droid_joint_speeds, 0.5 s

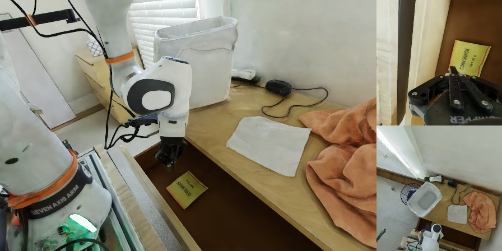R joints 3 17 0 -164 5 164 77, 254 10 -50, -29 1 -96, 94 17 -29, 0. Camera 120 -385 423, 40 68 -61, 79 -60 -15

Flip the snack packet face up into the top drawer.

[-0.03, 0.00, 0.02, 0.00, -0.04, 0.00, 0.03, 0.99]
